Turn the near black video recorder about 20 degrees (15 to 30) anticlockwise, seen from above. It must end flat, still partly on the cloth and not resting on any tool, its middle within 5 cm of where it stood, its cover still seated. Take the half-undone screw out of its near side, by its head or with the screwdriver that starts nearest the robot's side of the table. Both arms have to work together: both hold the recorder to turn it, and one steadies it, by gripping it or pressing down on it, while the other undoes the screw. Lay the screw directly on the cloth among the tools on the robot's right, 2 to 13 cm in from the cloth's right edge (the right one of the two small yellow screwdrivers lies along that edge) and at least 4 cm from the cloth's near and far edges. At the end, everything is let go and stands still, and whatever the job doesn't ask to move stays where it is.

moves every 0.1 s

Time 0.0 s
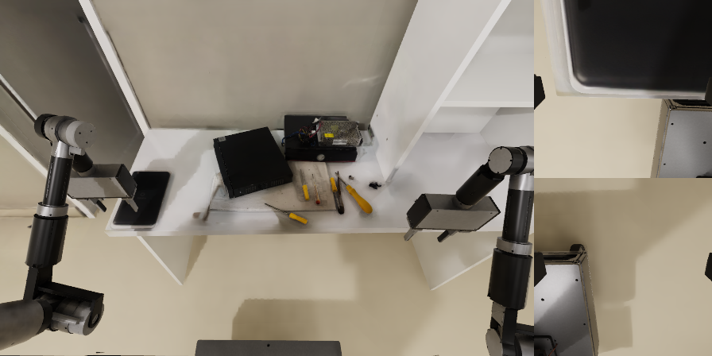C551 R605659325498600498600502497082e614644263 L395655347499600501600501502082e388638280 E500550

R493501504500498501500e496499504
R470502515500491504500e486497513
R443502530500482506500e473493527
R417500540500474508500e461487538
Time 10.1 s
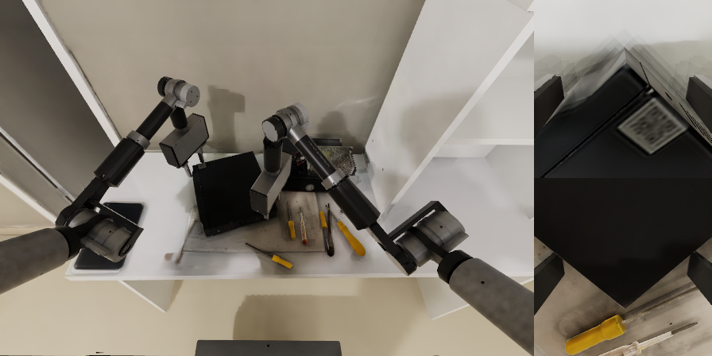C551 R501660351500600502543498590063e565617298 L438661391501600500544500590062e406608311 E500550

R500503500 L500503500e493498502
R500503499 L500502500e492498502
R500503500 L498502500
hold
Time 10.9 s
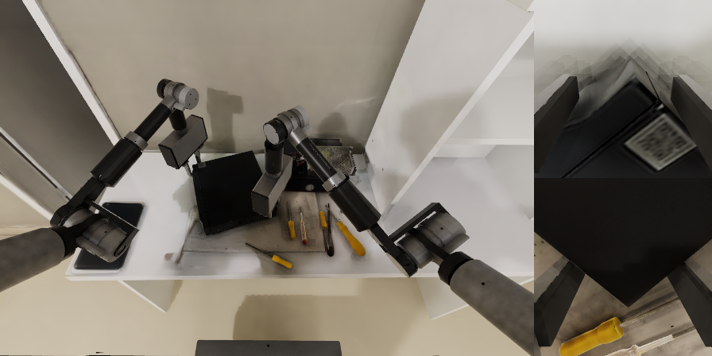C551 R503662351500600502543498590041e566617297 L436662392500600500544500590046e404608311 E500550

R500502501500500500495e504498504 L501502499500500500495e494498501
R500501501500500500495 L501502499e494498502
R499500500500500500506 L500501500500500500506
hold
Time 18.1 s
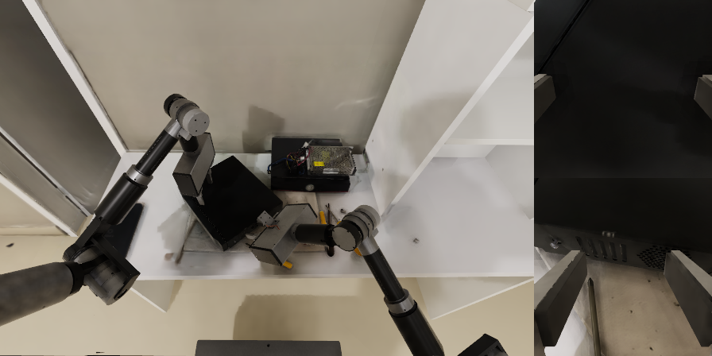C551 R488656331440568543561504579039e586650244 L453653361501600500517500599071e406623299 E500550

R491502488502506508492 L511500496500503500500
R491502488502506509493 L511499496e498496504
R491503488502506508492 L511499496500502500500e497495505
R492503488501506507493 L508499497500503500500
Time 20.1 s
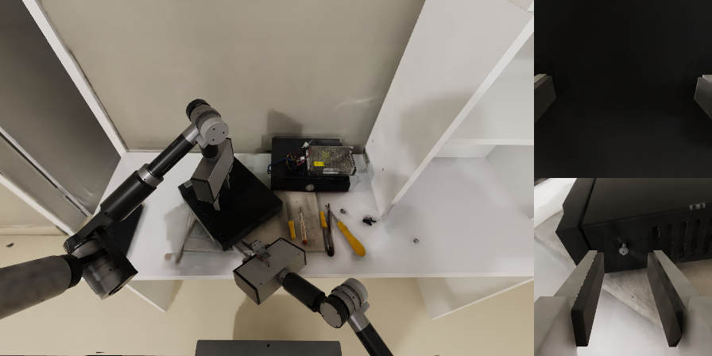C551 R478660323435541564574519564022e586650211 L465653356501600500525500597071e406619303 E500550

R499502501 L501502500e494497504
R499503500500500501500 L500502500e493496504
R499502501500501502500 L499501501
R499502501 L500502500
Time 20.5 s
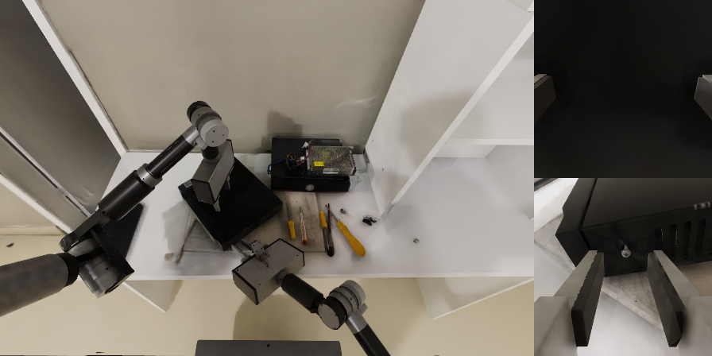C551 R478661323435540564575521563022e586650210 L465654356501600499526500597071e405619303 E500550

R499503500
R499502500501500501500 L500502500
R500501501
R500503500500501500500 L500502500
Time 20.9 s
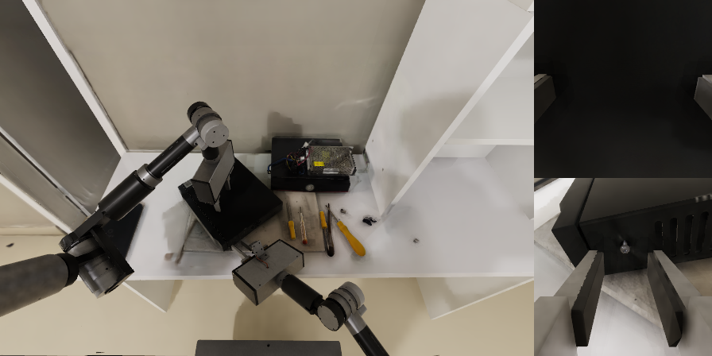C551 R478662323435539565575521563022e586650210 L466655356501600500526500597071e405619303 E500550

R499502501 Le495497503
R499502500500501501500 L500502500e494497503
R499502501
R499502500 L500501500
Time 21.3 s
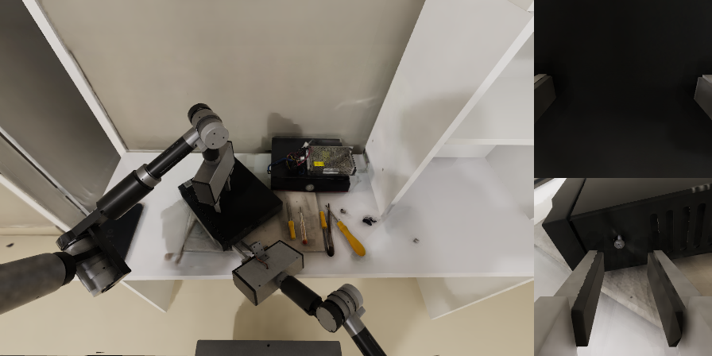C551 R478663324435538566575521562022e586650209 L466656356501600500526500597071e403618304 E500550

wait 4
L500501500
L500502500
L500502500
L500502500
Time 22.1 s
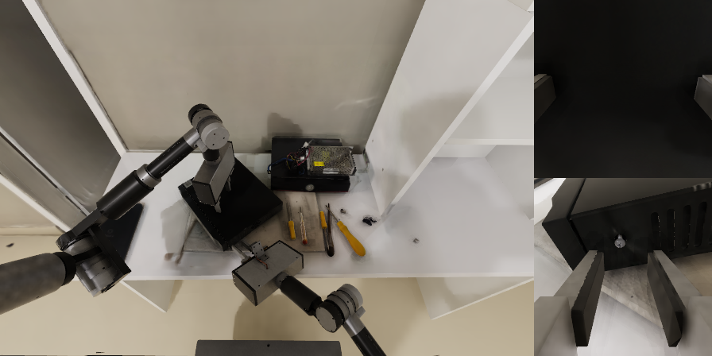C551 R477663324435538566575521562022e586650209 L466656356501600500526500597071e403618304 E500550

L500503499
L500503500
L500503500
hold
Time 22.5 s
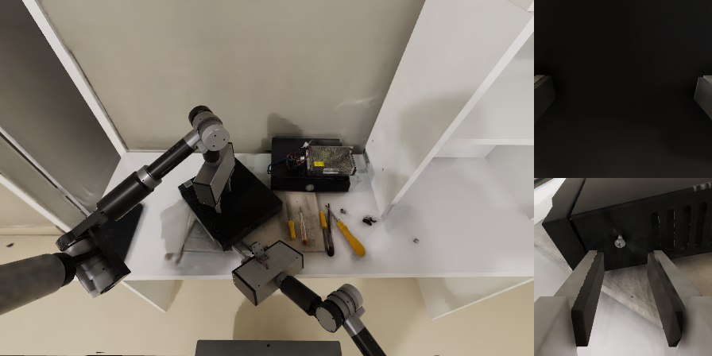C551 R477663324435538566575521562022e586650209 L466657356501600500525500597071e403619304 E500550

L500502500
L500500500
L500500500
L500500500
hold
L500501500
L501502499
L501502499
L501503499
L501503499
L500502499
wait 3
R499500500500500501491
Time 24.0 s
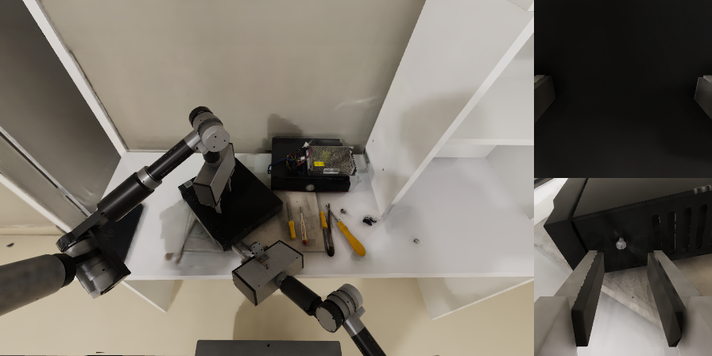C551 R477663324435538566575521562019e586650209 L466657356501600500526500597071e403619303 E500550

R498500501500500501491
R498501501
R498500501
R498500500
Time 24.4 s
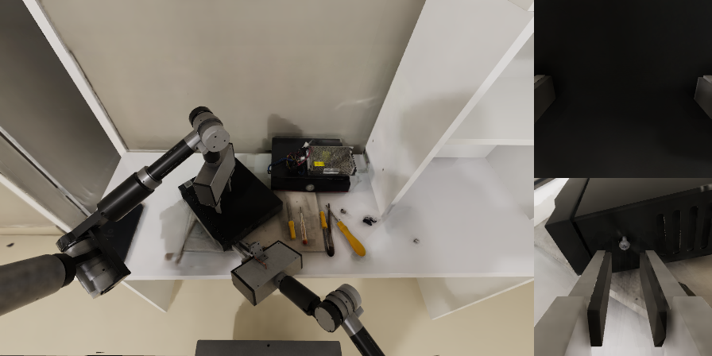C551 R477663324435538566575522562014e586650210 L466657356501600500526500597071e403619303 E500550

R498500501
R498500501
R499500502
R499500502
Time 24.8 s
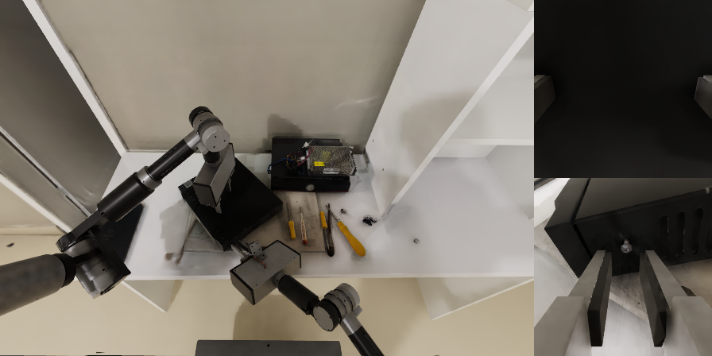C551 R476663324435538566575522562014e585650210 L466657356501600500526500597071e403619303 E500550

R499500502
R498500501
R498500501
R499499502
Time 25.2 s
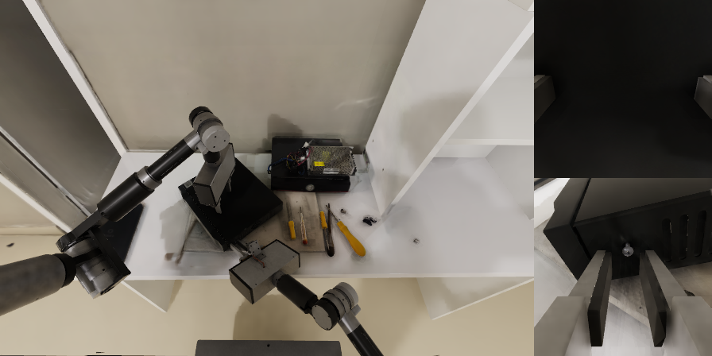C551 R475663325435538566575522562014e584650210 L466657356501600500526500597071e403619303 E500550

R499500502
hold
R500500500
hold
hold
hold
R501500500
R501500499
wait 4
R502498500
R502497500
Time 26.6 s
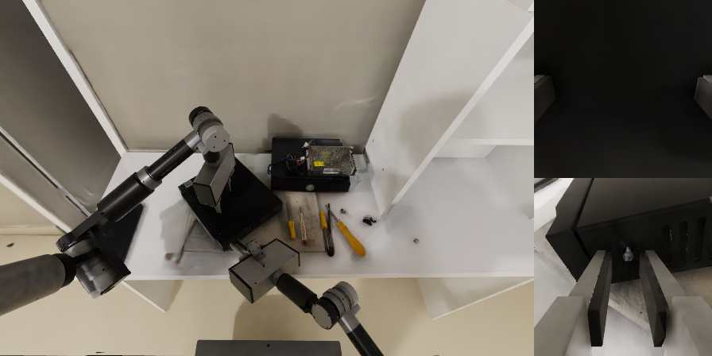C551 R475662325435537566575522562014e584650211 L466657356501600500526499597071e403619303 E500550

R501498500
hold
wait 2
R501500500500500500495
R501500501500500500495
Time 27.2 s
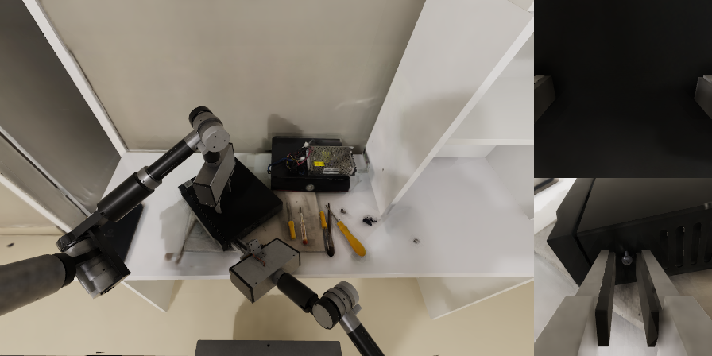C551 R476662325435537566575522562010e585650211 L466657356501600500526499597071e403619303 E500550

R500500501500500500494
R500500501500500500495
hold
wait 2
R500500500505500493504
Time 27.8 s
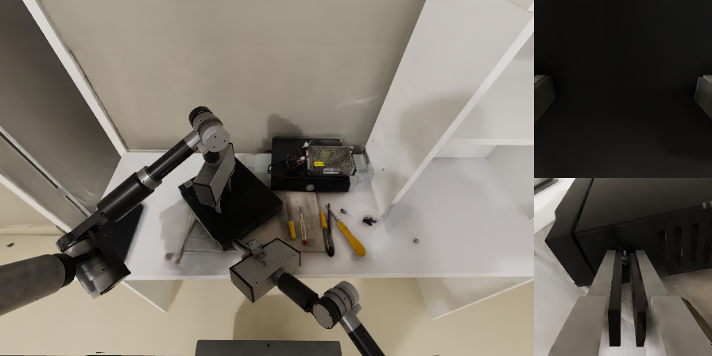C551 R476662325435538566576519562004e584650210 L466657356501600500526499597071e403619303 E500550

R500500500510499487500
R500499500512499486500
R500499500513500486500
R500500500512500485500
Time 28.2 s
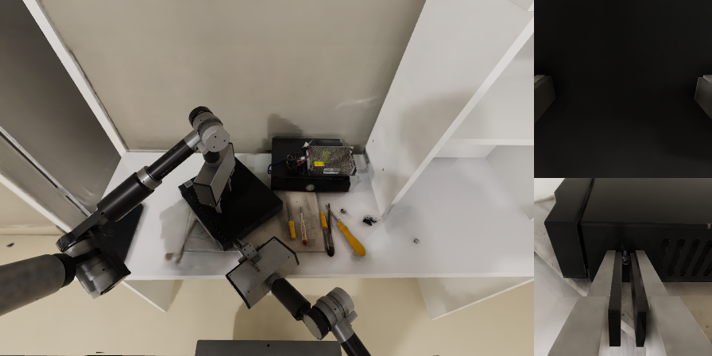C551 R476662325443538573576491564004e580648207 L466657356501600500526499597071e403619303 E500550

R500500500512500485500
R500499500512499486500
R500500499512499486500e493497493
R500500500513500485500
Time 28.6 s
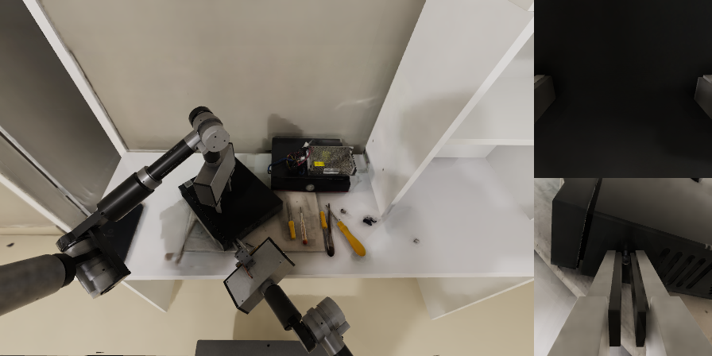C551 R476662326451536580571463560004e575646202 L466657356501600500525499597071e403619303 E500550

R499500500512500485500
R499500499512500486500
R500500500512500486500e493496493
R500501499512500485500e495497496
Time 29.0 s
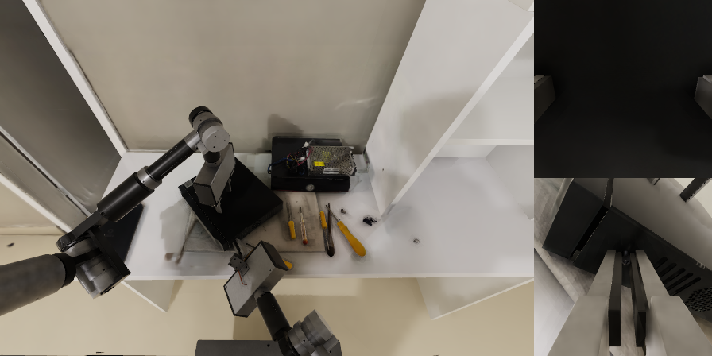C551 R477662326459530586559437551004e571644198 L466657356502600500525499597071e403619303 E500550

R499499500513499485500
R499500500506499492500
hold
hold
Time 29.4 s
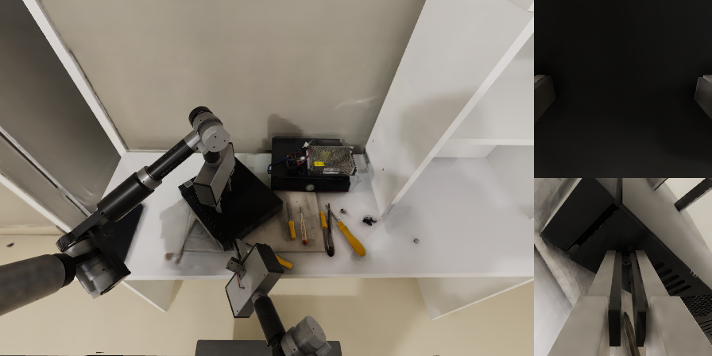C551 R477662326461527588553428546004e570643197 L466657356501600500525499597071e403619303 E500550

hold
hold
R500500500500500500514
R500500500500500500510
hold
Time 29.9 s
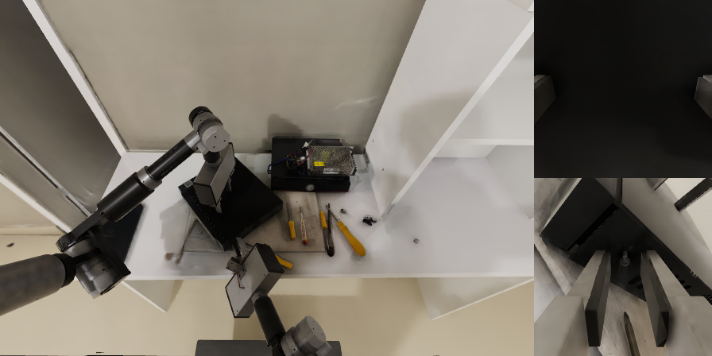C551 R477662326461527588553428546015e570643197 L466657356501600500525499597071e403619303 E500550

hold
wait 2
R500500499495500506500
R500500499490501513500
R501499501488501515500
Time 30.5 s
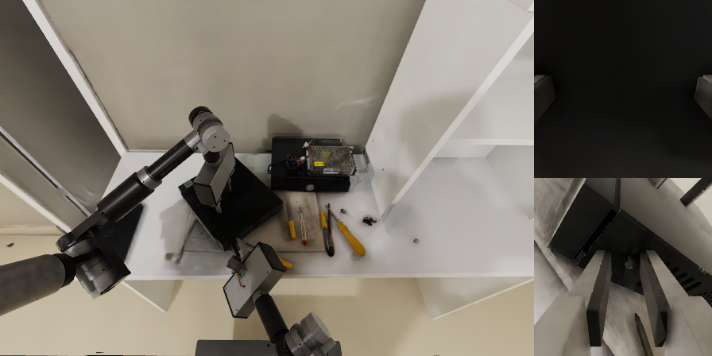C551 R476662325458531585561440552014e572644199 L466657356501600500525499597071e403619303 E500550

R501500501488500515500e518510519
R501499501488500514500e519510520
R501499500488500514500
R500499501488501514500
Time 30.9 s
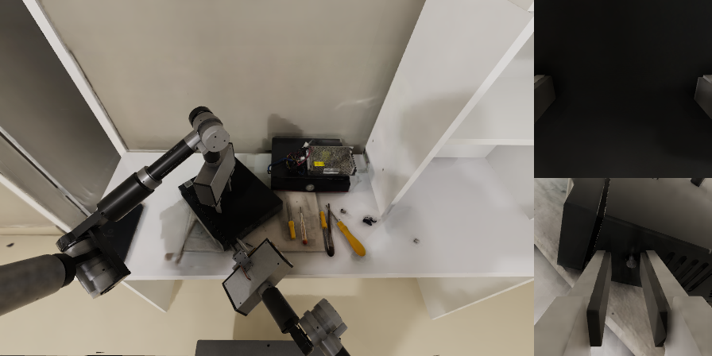C551 R476662325450537579572466561014e578648205 L466657356501600500525499597071e403619303 E500550

R501501501488501514500
R500499501488500515500
R501500501488500514500
R501500501488501514500
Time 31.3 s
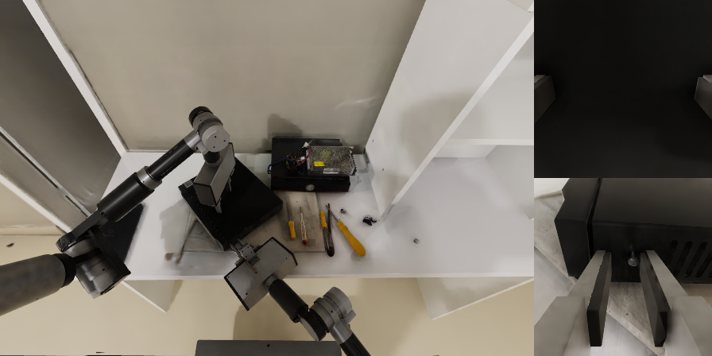C551 R476662325442539572576495564014e583650210 L466657356501600500525499597071e403619303 E500550

R501500501488501515500
R501500501488501515500e516504513
R501501501488500514500
R501501501494500507500
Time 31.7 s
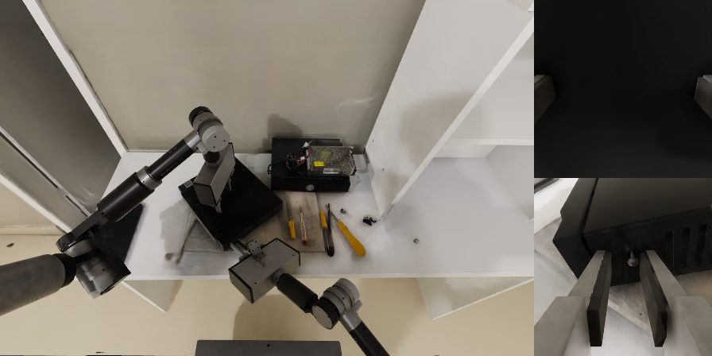C551 R476662325435538566575521562014e588651215 L466657356501600500525499597071e403619303 E500550

R502501501
hold
hold
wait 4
R499499501500500500495
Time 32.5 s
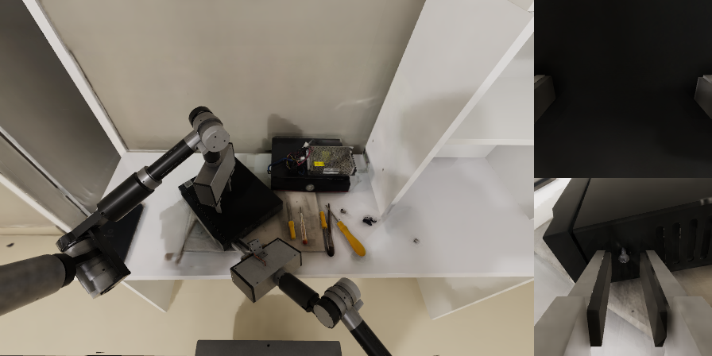C551 R476662325435538566575521562013e589651215 L466657356501600500525499597071e403619303 E500550

R498498501500500500495
R499499501500500500494
R500500500500500500495
R500500500500500500496
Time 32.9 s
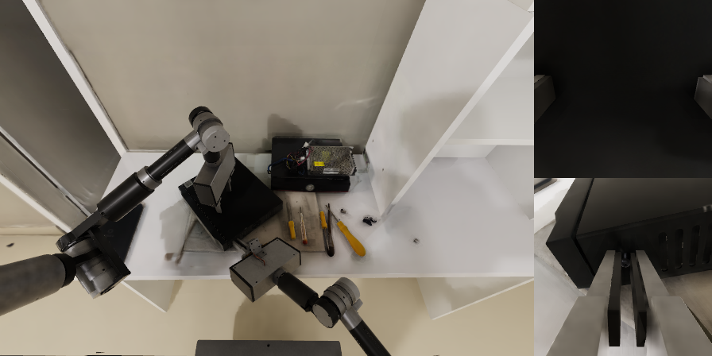C551 R476662325435538566576521562004e588651215 L466657356501600500525499597071e403619303 E500550

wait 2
R500500500505500494504
R500500500511500487500
R500499500512499486500
R500499499512499486500
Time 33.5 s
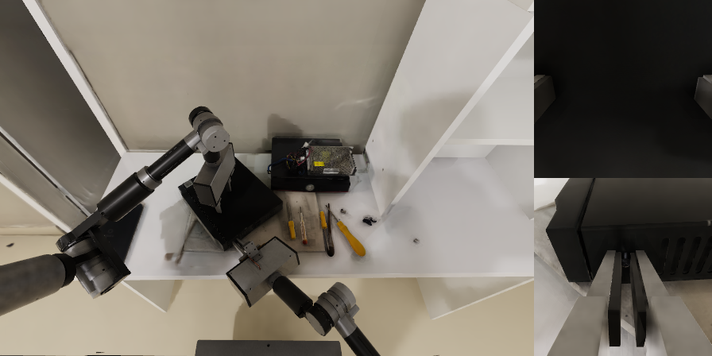C551 R476662325441538571577499564004e585650212 L466657356501600501525499597071e403619303 E500550

R500499499513500485500
R500499500512500485500
R500500500512500486500
R499500500512499486500
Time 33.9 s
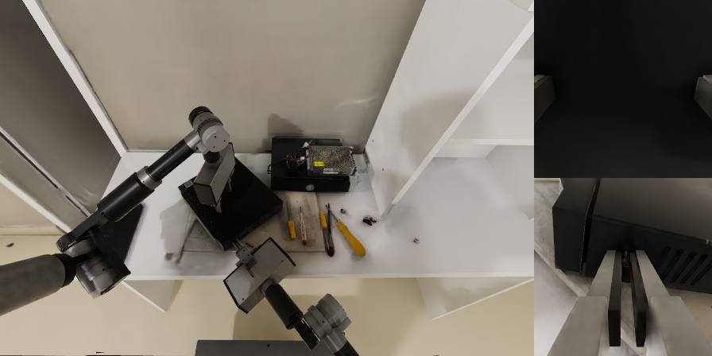C551 R476662325450537578573470561004e580648207 L466657356501600501525499597071e403619303 E500550

R499500499512499486500
R500499499513500485500
R501499499512500485500
R500499499512500486500e496498496
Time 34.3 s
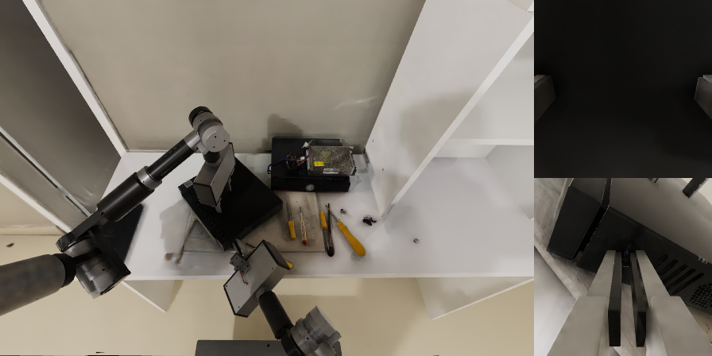C551 R477662325457532584563443553004e576647203 L466657357501600501525499597071e403619303 E500550

R500500499512500486500e498499498
R499500499512499485500
R500500499507499492500
R501500498
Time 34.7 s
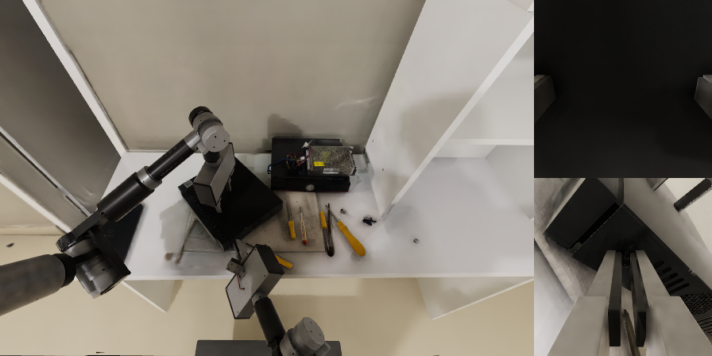C551 R477662325461527588552428545004e575646202 L466657357501600501525499597071e403619303 E500550

R502500498
R501499498
R501499499e506503506
R501500498e507504507
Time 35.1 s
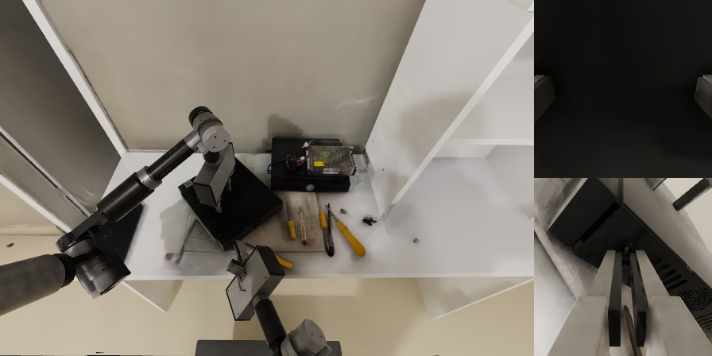C551 R477661324461527588553428545004e576647202 L466657357501600501525499597071e403619303 E500550

R502499498
R502500498
R502500499
R501500498
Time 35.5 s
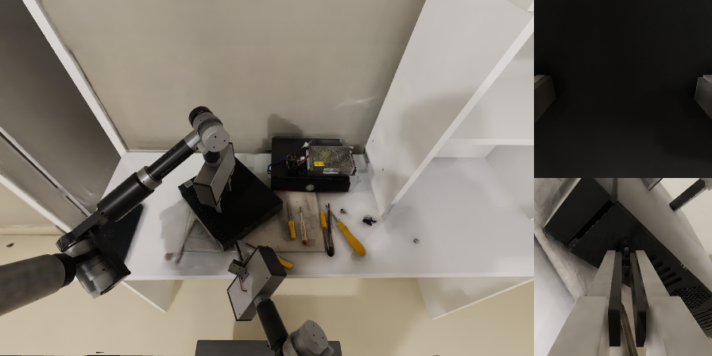C551 R478661324461526588553428545004e578647203 L466657357501600501525499597071e403619303 E500550

R501500498
R502500498e506502505
Re506503507
hold
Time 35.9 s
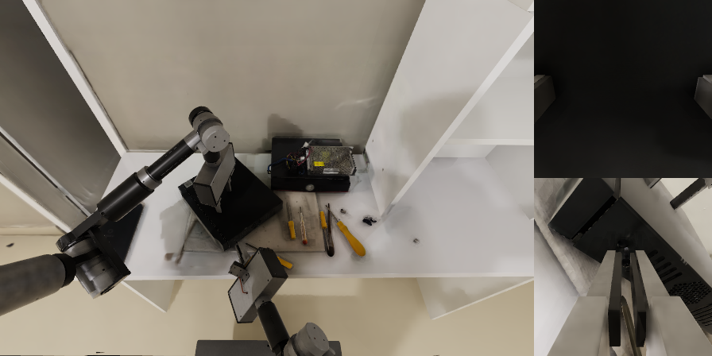C551 R479661323461526588552428545004e579648204 L466657357501600501525499597071e403619303 E500550

hold
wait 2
R503496500497501500500 L500500499
R506491500495502501500 L500499499
R507488501494502502500
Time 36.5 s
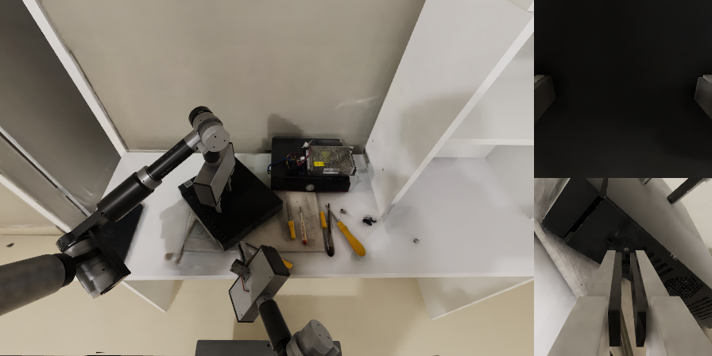C551 R480660323462530587554430547004e580648204 L466657357501600501525499597071e403619303 E500550

R507488500493502501500 L500499499
R507487500494502501500 L500498499
R507487500494502502500 L500498500
R506490501495502502500e499502508 L501498500
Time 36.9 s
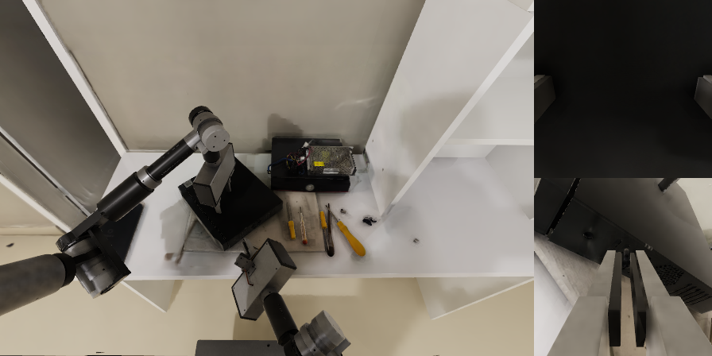C551 R484655323464539585557437553004e578648205 L466657356501600500526500597071e403619304 E500550

R506489502496502501500e498502510 L501498500
R507488503495502501500 L500498500
R507488504495502501500 L500497500
R507487504495502501500 L500497500e496496504
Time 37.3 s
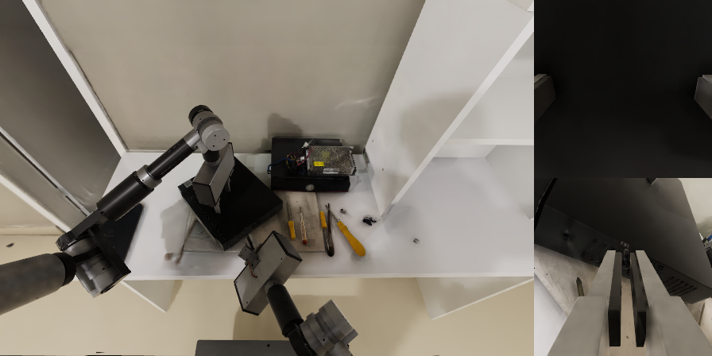C551 R487651324466545583559442556004e576648208 L466656356501600499525500597071e403619304 E500550

R506489503496502501500 L500498500e496496504
R505490505497502501500e496501512 L499497501
R506490506496502500500e496502517 L500497500
R507488508496502500500 L500497500
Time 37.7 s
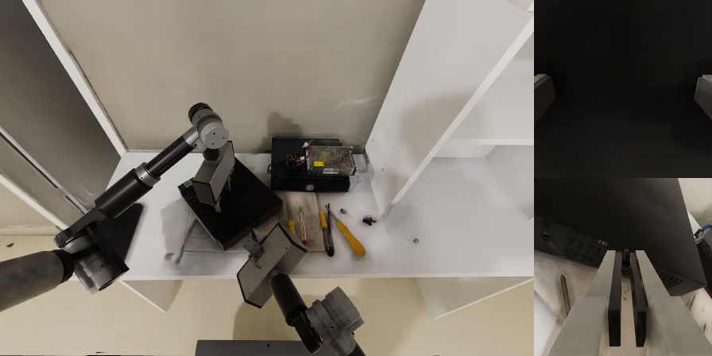C551 R490647326469550581562446557004e573648213 L466655356501600499526500597071e402617305 E500550

R505489507497502501500 L500497500
R507493508495502501500 L500495500
R509496509493503500500e492500520 L500494500
R506496507496503500500e498502521 L501496501
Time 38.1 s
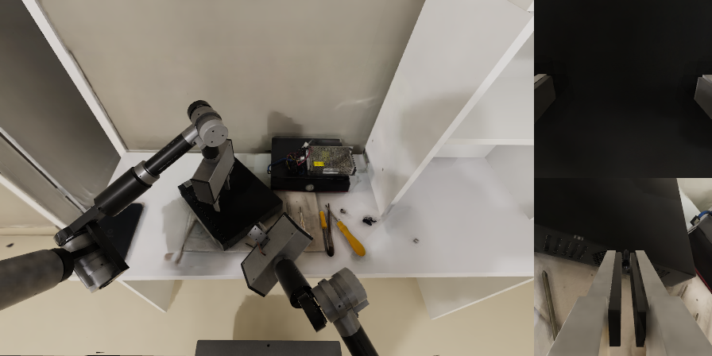C551 R493645329472556578564451559004e569648218 L465653356501600500526500597071e403617305 E500550

R505498508496502501500 L501496500
R507502509493503501500 L500495500
R509502510492504500500 L500494500
R508502509492504500500e495499527 L500493500
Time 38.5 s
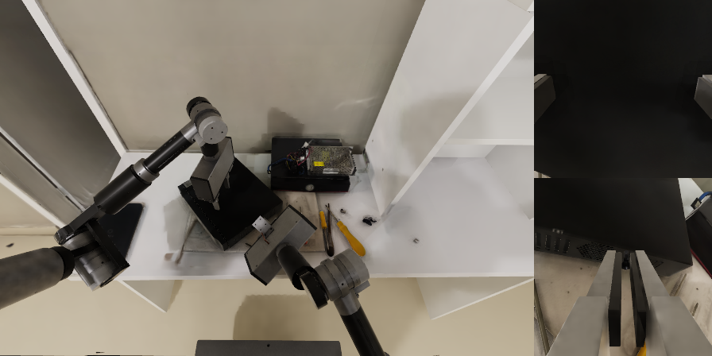C551 R496645332474563574567456560004e566647222 L465652356500600499526500597071e403616306 E500550

R509502510492504501500e500501532 L499494500
R510501512493504500500 L498494500
R509502511492505500500 L497494499e494496503
R507502510492504501500e499498529 L496494498e493496503
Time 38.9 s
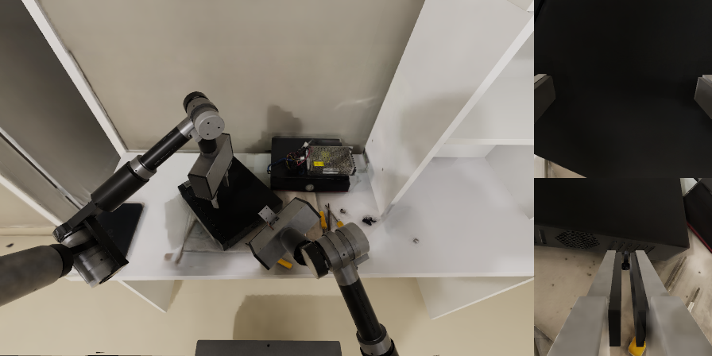C551 R500647336479571567571465561004e563646232 L465649355501600499526501597071e402615307 E500550

R508502510492504501500e506499535 L495494499
R511502512493504500500 L495495499
R509502511493504501500 L495495499
R508502509492504501500e503496530 L496494499
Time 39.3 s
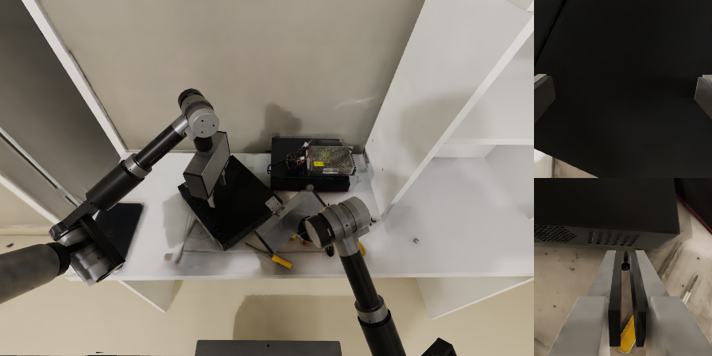C551 R504648339481580558576475560004e563645245 L463646354501600499526500597071e401614307 E500550

R509502509492504500500e508495536 L496494499
R511502512493504499500 L496495499
R509502511492504500500 L496495499500500500505
R508502510492504501500e505493528 L495494499500500500505
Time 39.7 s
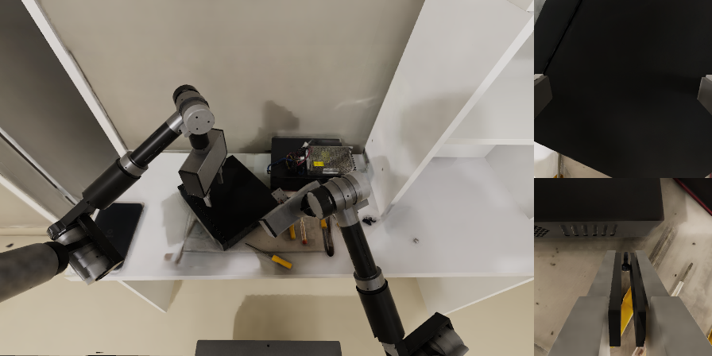C551 R507650343484586548580482558004e563642256 L461644354501600499526500597075e400614308 E500550

R508502510492504501500e510493531 L495494499
R511503512492504500500 L496495499
R510503511493504500500 L496495499
R509503509493504500500e508493522 L496494499
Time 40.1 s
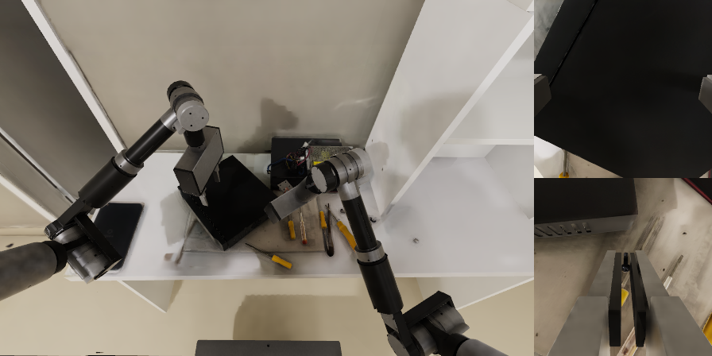C551 R511652347486591538583489555004e565639265 L459642353501600499526500597076e399614308 E500550

R508505508494503501500e513495522 L496494498
R510506511496502500500 L495495498
R509507509497502500500 L495495499
R508507508497502500500 L496494499
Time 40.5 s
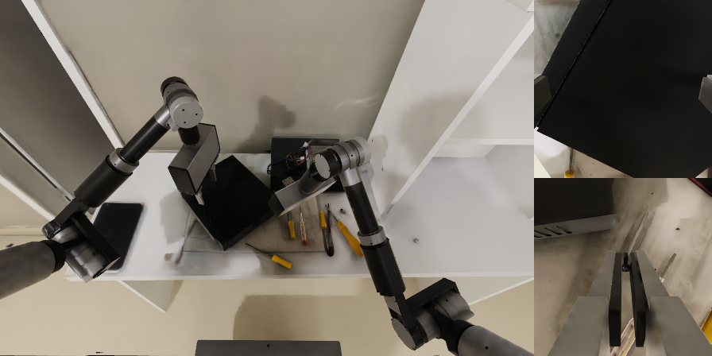C551 R515654350487594533585493552004e568638271 L457639353501600499526500597076e398613308 E500550

R508508508496502500500e513497514 L496494499
R507508507496502500500e515497515 L496495499
R506504506 L498497499
R505504505499500500500 L498497499
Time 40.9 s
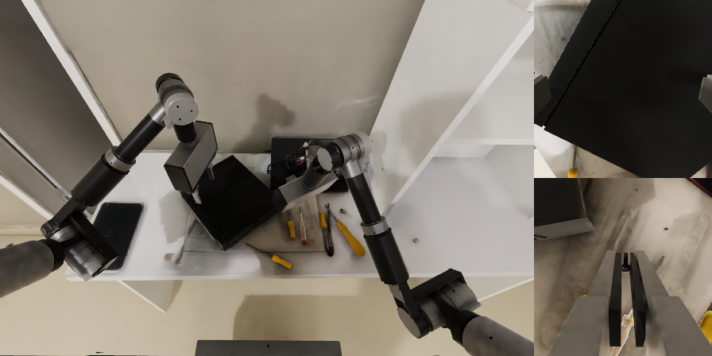C551 R517657353487595529586496551004e572637275 L456637352501600499526500597076e397613308 E500550

R506505505498501500500 L497496499
R505505505 L497497500
R503504504498501500500e510497509 L497497500500500500505
R504505504e512497510 L497497499500500500505
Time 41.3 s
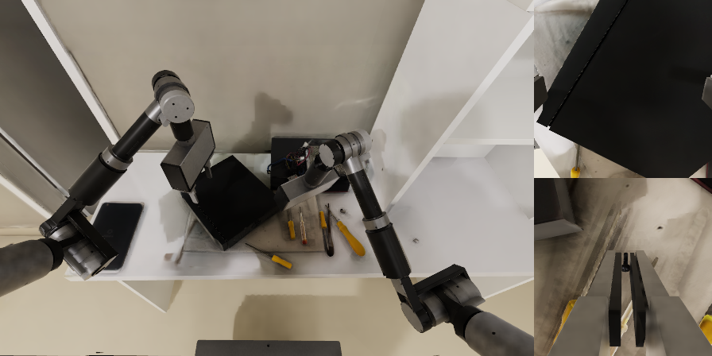C551 R519659355488596527587498550004e574636277 L455636352501600499526500597080e397612309 E500550

R506505505499501500500 L498497499
R504504503 L499497500
R502504501 L498498500
R501505501499500500500 L498498499
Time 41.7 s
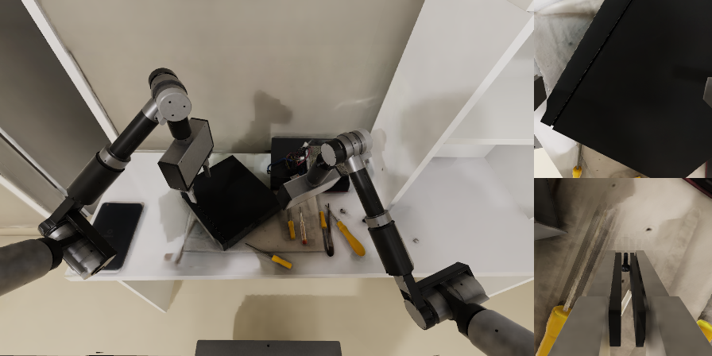C551 R520660356488596526587498549004e576636279 L454635352501600499526500597080e396612309 E500550

R501505501e506499505 L498498499
R501504501e507499505 L499498500
R502504501 L499498500
R501503501 L499498500
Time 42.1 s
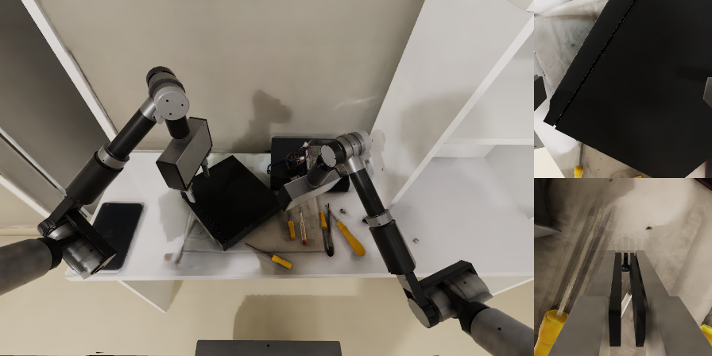C551 R520662356488596525587498549004e578636279 L453634351501600499526500597080e396612309 E500550

R500503500 L499499500
R500503500 L499499500
R500503500 L499499500
R500503500 L499499500
